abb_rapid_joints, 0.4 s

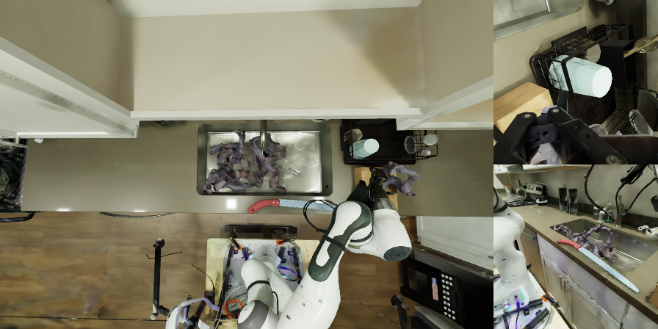R joints -38 -16 -5 -128 38 144 37, 483 -370 270, 67 -12 -73, 71 -18 68, 71. Camera 420 54 1150, 9 6 -99, 5 -100 -6
MoveAbsJ [-37.9,-16.3,-4.5,-127.7,37.5,144.1,36.7], vmax, fine, tool0;
g_MoveTo 70.7;

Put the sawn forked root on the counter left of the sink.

MoveAbsJ [-38.3,-10.1,-7.8,-124.9,45.2,163.8,27.0], vmax, fine, tool0;
g_MoveTo 70.1;
